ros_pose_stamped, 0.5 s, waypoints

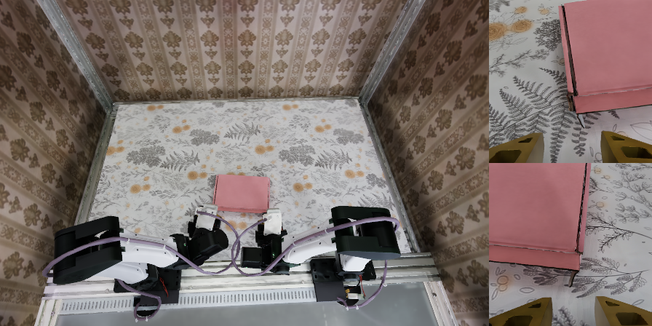R 160 -82 39, 85 -1 -53, 1 -100 3, 23. L 185 117 45, 84 -16 -52, -21 -98 -5, 30. Camera -146 25 935, 52 -3 -86, -5 -100 1
right_pose: {position: {x: 0.1605, y: -0.0824, z: 0.0390}, orientation: {x: 0.874, y: 0.013, z: 0.485, w: 0.011}}
right_gripper: {position: 0.0234}
left_pose: {position: {x: 0.1851, y: 0.1166, z: 0.0450}, orientation: {x: 0.865, y: -0.105, z: 0.489, w: 0.032}}
left_gripper: {position: 0.0299}

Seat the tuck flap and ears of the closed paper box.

right_pose: {position: {x: 0.1627, y: -0.0826, z: 0.0395}, orientation: {x: 0.872, y: 0.009, z: 0.489, w: 0.011}}
right_gripper: {position: 0.0244}
left_pose: {position: {x: 0.1850, y: 0.1170, z: 0.0442}, orientation: {x: 0.866, y: -0.105, z: 0.488, w: 0.031}}
left_gripper: {position: 0.0289}
